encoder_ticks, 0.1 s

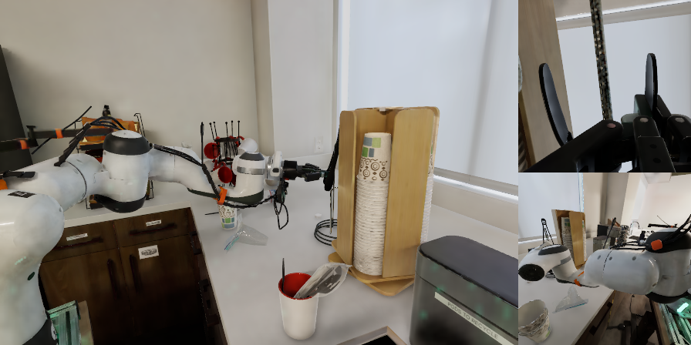R joints 53 87 -77 -68 -13 149 106, 892 74 230, 70 -70 -12, 71 69 11, 7. Camera 138 -563 501, 56 79 -25, 81 -59 -5
2654,3033,1167,1279,1898,3740,3253,7

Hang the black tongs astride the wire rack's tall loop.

2641,3055,1163,1301,1885,3741,3290,0
